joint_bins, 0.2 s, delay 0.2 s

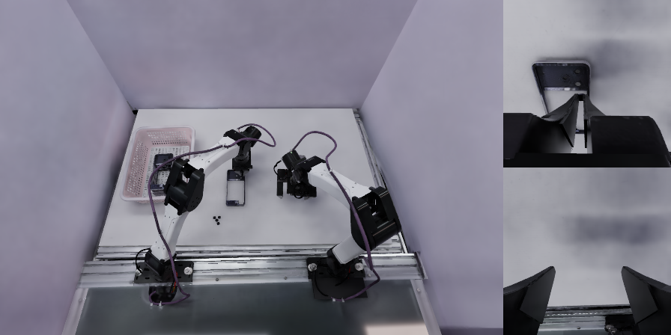R joints 27 90 60 -47 8 31, 259 -175 65, 26 -1 -96, -7 -100 -1, 91. L joints -37 131 113 -58 -9 -36, 382 25 46, 27 -1 -96, 0 -100 1, 9. Camera -158 5 961, 52 -2 -85, -3 -100 1

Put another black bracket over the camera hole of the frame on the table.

128 128 128 128 128 128 255 128 127 120 135 128 128 0
